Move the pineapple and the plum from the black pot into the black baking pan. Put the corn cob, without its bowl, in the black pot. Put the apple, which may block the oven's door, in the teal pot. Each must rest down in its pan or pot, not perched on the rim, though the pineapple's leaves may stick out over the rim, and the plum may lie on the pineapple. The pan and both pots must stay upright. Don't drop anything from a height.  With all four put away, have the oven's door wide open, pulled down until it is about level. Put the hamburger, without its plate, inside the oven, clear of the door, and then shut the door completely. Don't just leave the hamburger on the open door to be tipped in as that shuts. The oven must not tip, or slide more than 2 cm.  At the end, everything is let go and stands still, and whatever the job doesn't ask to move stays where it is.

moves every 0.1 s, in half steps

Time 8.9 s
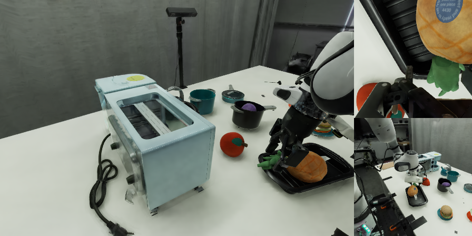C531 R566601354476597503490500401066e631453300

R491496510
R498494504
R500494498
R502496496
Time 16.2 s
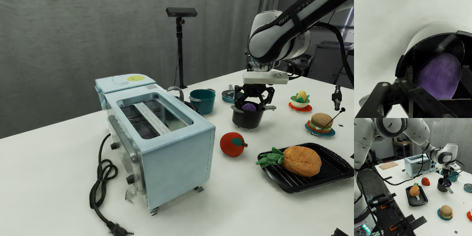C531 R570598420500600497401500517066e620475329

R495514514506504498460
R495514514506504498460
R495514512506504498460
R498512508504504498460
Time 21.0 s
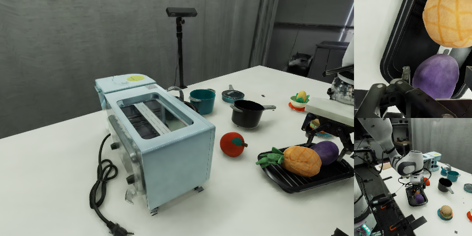C531 R605598360500600500437500578074e645448293

R502496496
R502498498
hold
hold
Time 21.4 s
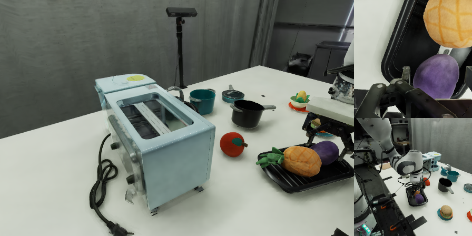C531 R605598360500600500437500578074e645448292

hold
hold
R502484500
R500468500
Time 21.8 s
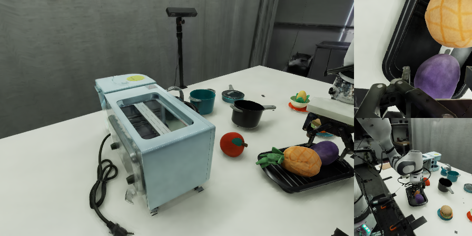C531 R606598360500600499437501577074e646447291

R502438508
R503412518500500502500
R517404557502498502500
R529406594502494502500
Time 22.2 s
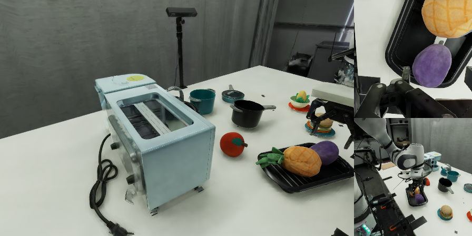C531 R606589361500600499436501577074e651446286

R545426631502490500500
R554448655500488500500
R557472667498486498500
R555490675496486498500
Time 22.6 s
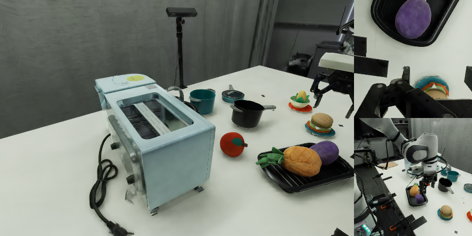C531 R617575383499600502432498573074e653446288

R549506679494484498500
R544516685494484498500
R542524688494482498500
R542528690496482498500
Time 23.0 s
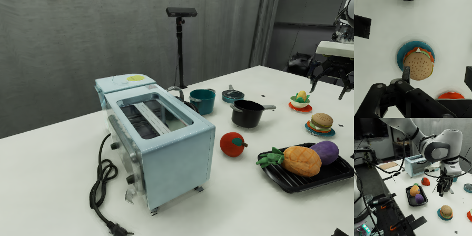C531 R626573406499600501426498567074e647450302

R542534690496484498500
R544536691496484498500
R542542688496484498500
R540548688496484500500
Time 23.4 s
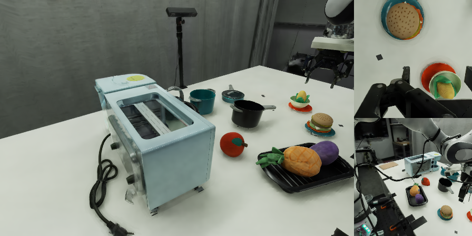C531 R636574430500600501421499562074e642459320

R531554670496488500500
R520560651496490500500
R504564616498492502500
R491564588498492502500
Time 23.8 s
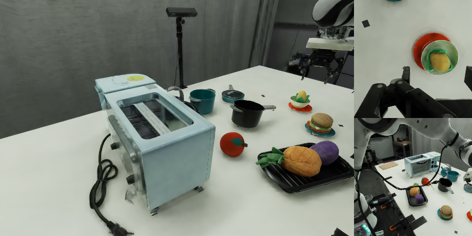C531 R643578448501600500419501559074e641471334

R483552557498494502500
R478538539
R477528527
R477522521
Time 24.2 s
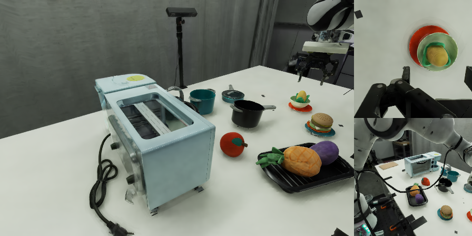C531 R643581452502600500418502558074e641476338

R479522517
R479524515
R483524513
R489520509
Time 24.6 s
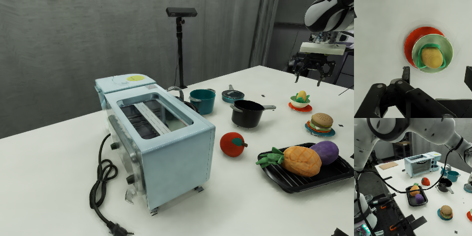C531 R641582453500600499418501557074e641477339

R496512508
R500502504
R500494500
R502492498
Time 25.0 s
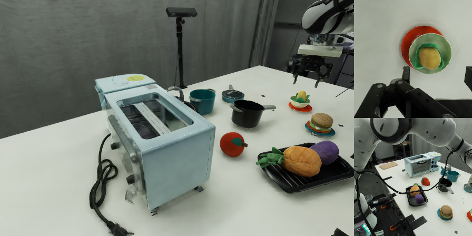C531 R641585455500600499418501557074e640479341

R502494496
R502496494
R500496494
R500496494
R500496494
R500496494
R500496494
R500498494
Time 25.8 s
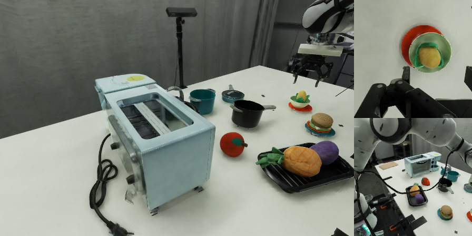C531 R641584455500600499418501557074e640479341

R500498494
R500500494
R500502494
R500502496
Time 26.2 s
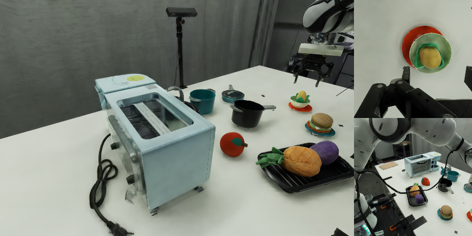C531 R641584454500600499418500557074e640479341

hold
R500514500
R500528500
R500550502
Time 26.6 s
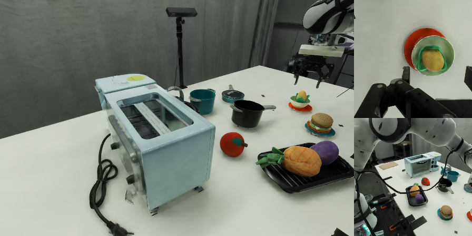C531 R641585453500600498418501557074e640479341

R500568506
R497574514
R497574518
R497562520
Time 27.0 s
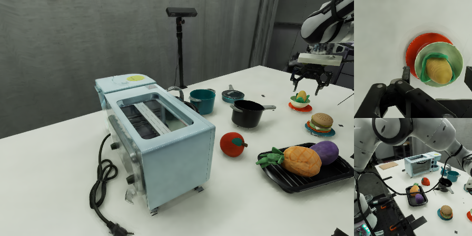C531 R641593451500600497418502557074e640481342

R497552522
R497536522
R497524522
R497516522506500500460
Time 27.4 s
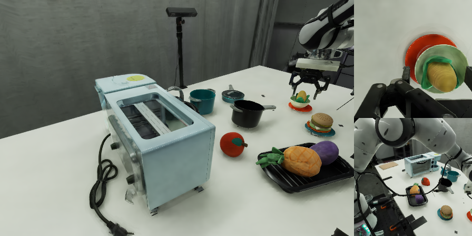C531 R641597451501600497418502557072e640483343

R497512522506500500460
R497512518504500500460
R499510514502500500460
R499506512502500502460
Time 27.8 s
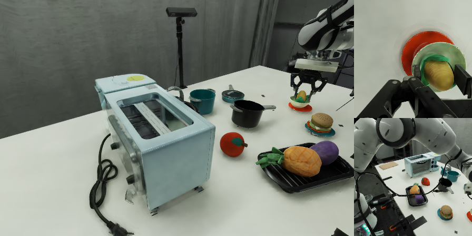C531 R641598453500600499418501557048e639483343

R502508508500500502460
R502508506500500500460
R502508504500500500460
R500508500
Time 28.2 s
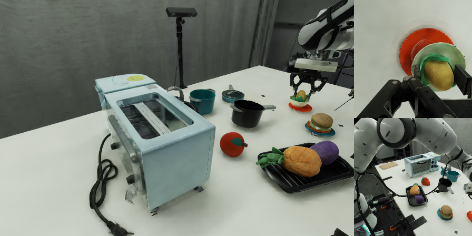C531 R641598454500600500418500557048e640484344

R500508498
R500508496
R500508496
R500490496
R500472496
R498430496
R496388494
R463354476
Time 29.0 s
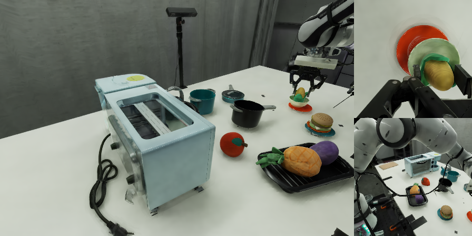C531 R640593456499600501418498557048e640482343

R436332455
R398342429
R370364411494504496490
R355396394494504494490
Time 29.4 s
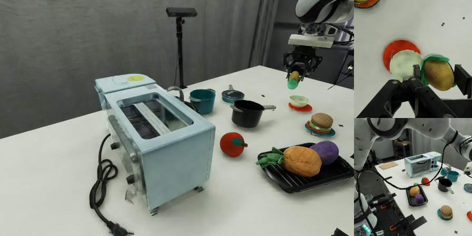C531 R623574452497600502417497555048e636474336

R356420386494504494490
R358440384494504494490
R362450385496504494490
R364462387496506494490
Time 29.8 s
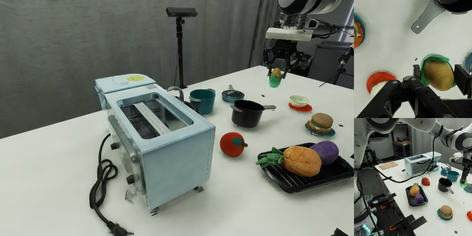C531 R596568440498600501417498555048e629469328

R364470389496506494490
R371488395498506494490
R379502402498504494490
R420530424498504494490
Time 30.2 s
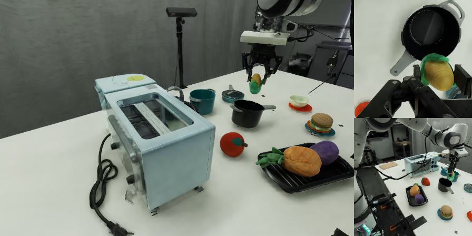C531 R572569427498600499417499555048e623468324

R455554450500504496490
R493578474502506496490
R513592489502506496490
R518596493502506496490
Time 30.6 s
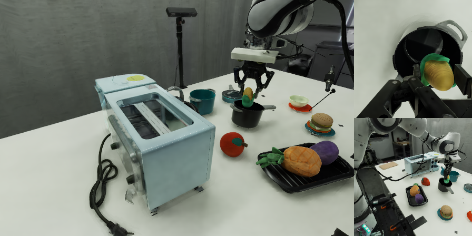C531 R568583423499600499417500555048e620471325

R512592493502504498490
R509572490
R505552490
R503530490
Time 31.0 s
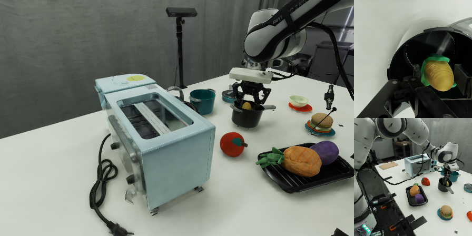C531 R569597423500600499417501556048e617477328

R503516490
R503504488
R503504488
R503504488500502500514
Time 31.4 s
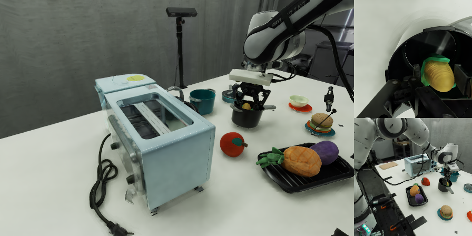C531 R569598424500600499417500556048e617477329

R503504488500502500514
R503504488500502500514
R503500488500502500508
R502490492
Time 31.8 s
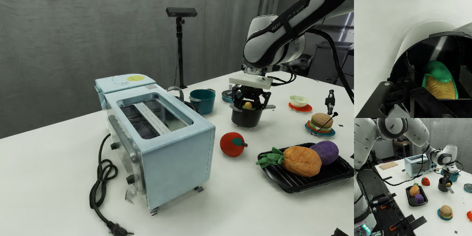C531 R569601423500600499417500556062e616478329

R502482496
R502482496
R502482494
R502486494
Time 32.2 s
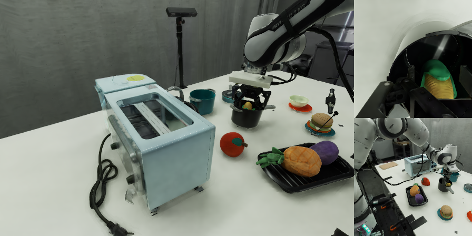C531 R569599423500600500418500557062e617477329

R502490492
R502496494
R502500494
R502502496
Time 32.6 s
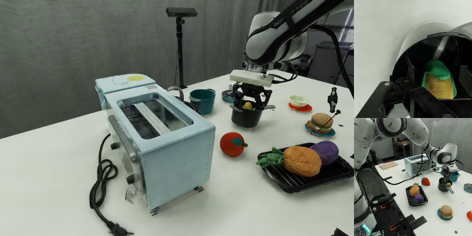C531 R569598422499600500418500557062e617476328

hold
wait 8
R500482502
R500462504
R498430502
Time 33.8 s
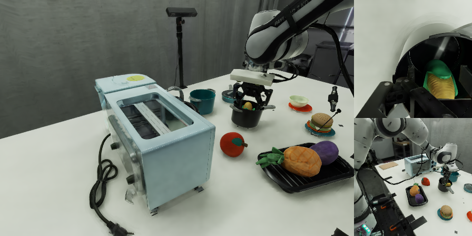C531 R569596422500600499418500557062e617475327

R498404500
R484404469504496504500
R469414436506492506500
R452446385507488510500
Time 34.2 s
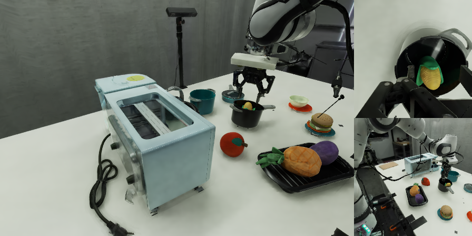C531 R567584420498600500417498556062e620469323

R440472345509482515500
R433500326513480519522
R433516320515480523522
R444528341515482521519
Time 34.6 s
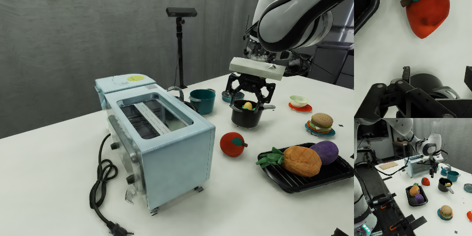C531 R553582394489599504412489546078e623460310

R453534363513486519510
R471534408509492515500
R481532445507496512500
R491518480506500508500
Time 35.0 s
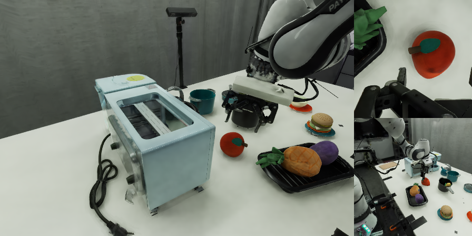C531 R548588379484599506410483541083e624457305

R496506498504500506500
R496498506504500506500
R494496508504500506500
R494496508504500506500
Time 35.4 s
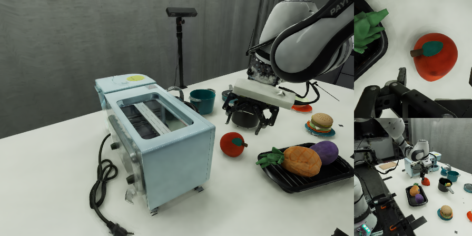C531 R548589378484598506410482541083e624457304

R494496508504500506500
R496498506
hold
hold
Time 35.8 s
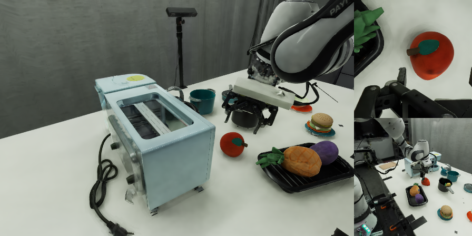C531 R548588379481598508411480541083e624457305

hold
hold
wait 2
R496512498
R494526500500498500500
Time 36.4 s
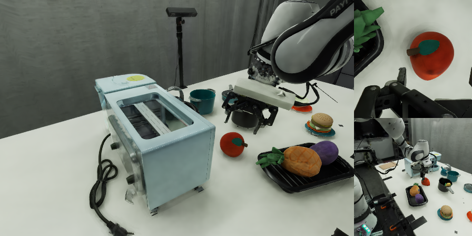C531 R547589379481598508411479541083e624457305

R490548501
R486566505
R483574509
R483576513
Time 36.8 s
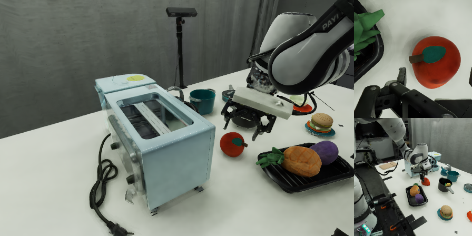C531 R547595378481598508411479540083e621459307

R481564515
R479552519
R481536519
R481522517
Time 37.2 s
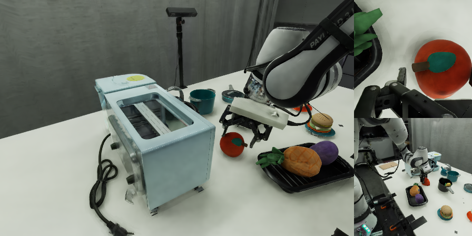C531 R546601378481598508411479540083e618462310

R485516515
R487512513
R487512513500498500460
R487512513500498498460
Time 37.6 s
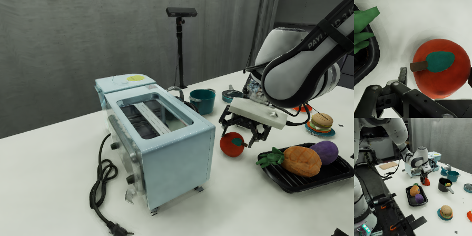C531 R546601379480598508411479539076e618463310

R489512511500498498460
R494514506498500498460
R502516502498500498460
R502512500498500498460
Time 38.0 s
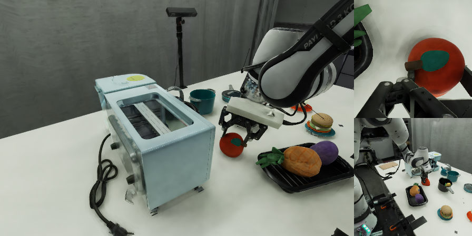C531 R544601380480598508411478539062e617463311

R502512500498500498460
R502512500
R502512500
R502512500
R502512500
R506496500
R508480498
R512440509502492496490
R515402519504484494490
R507376558513470491490
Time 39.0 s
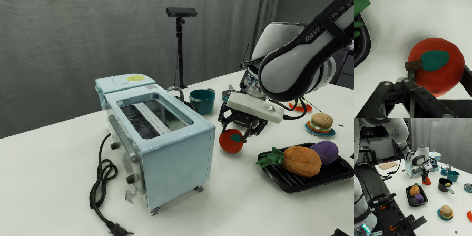C531 R544596382480598509409478535062e618462310

R499362590517460489490
R488378622521450487490
R478402643523444485490
R470432657525440483490
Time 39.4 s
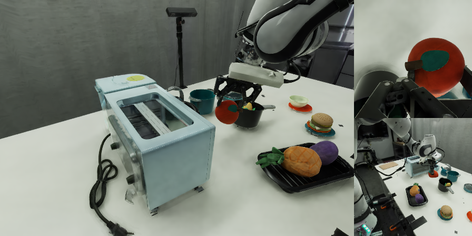C531 R541578400481597516402480508062e621461311

R459456666527436481490
R449478674527436479490
R441490677527436481490
R437498677525438481490
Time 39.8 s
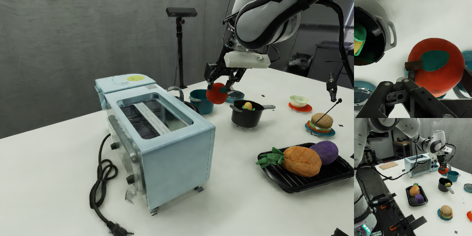C531 R535573424482595523404488474062e617471321

R435502679525442483490
R441510661521454487490
R444516645517464489490
R454522606513474491490
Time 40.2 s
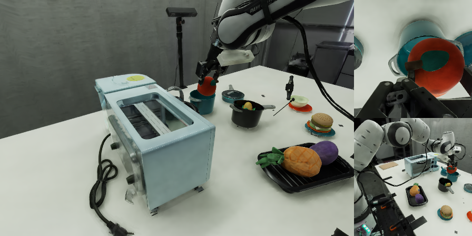C531 R529576445481594528412496452062e612488334

R462522576510482493490
R472512547506490494490
R481498525504494496490
R487486513504496496490
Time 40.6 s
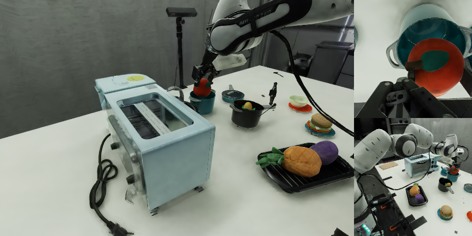C531 R526580452480594529415498447062e609500339

R492480508
R496480504
R498482502
R498488500
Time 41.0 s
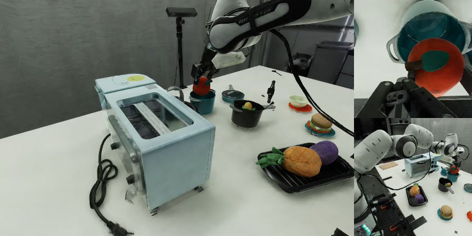C531 R525579453480593530415499447061e609501339

R498494500
hold
hold
hold
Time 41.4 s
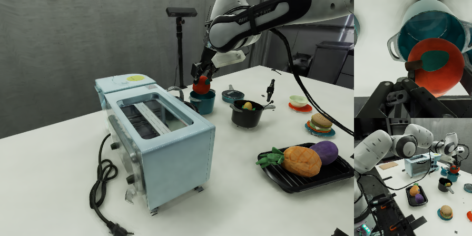C531 R525578453481594530416500446061e609501339

hold
hold
hold
hold
hold
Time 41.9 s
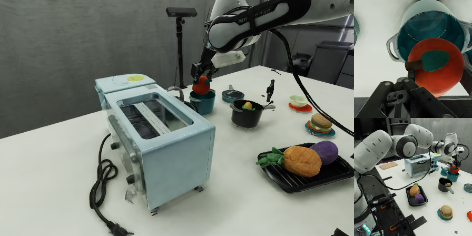C531 R525578453481594530416500446061e609501339

hold
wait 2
R508508496
R514514493
R514534493
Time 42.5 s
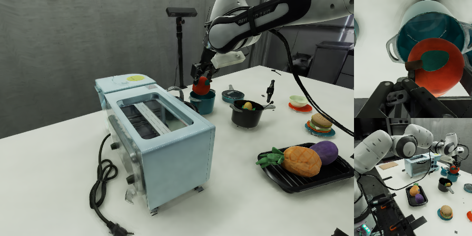C531 R525579453482594530416500446061e609501339

R514552495
R512574497
R508590498
R506586500
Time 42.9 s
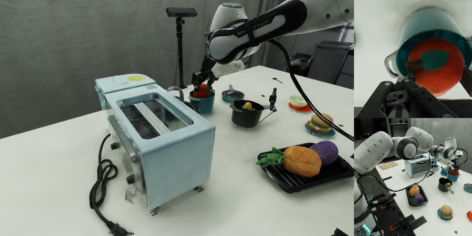C531 R526586452482594530416501446061e608503339

R506582498
R506572496
R506560498
R506542498
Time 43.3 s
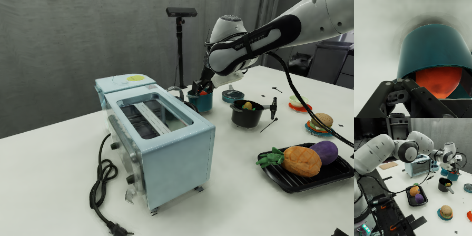C531 R526595452482594530416501446060e608507340

R506530500
R504524500502500502515
R504520500502500502515
R504520500500500502515
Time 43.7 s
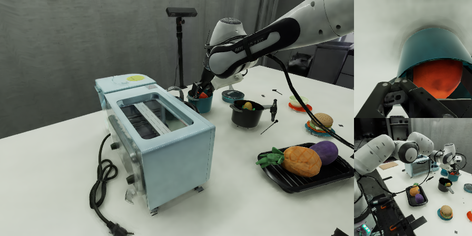C531 R526598452481594530416500446068e608508341

R504514500500500502509
R506510498
R506510496
R506510496
